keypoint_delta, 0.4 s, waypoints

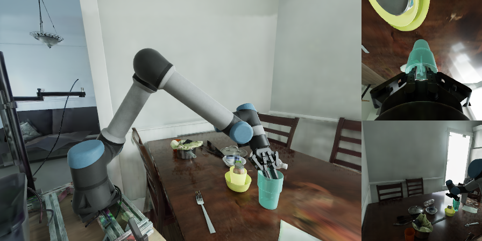R 337 342 513, 16 84 -52, 95 0 30, 25. Camera 475, -1 21 98, 100 4 0

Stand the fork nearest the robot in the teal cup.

R478442494496500498504500501
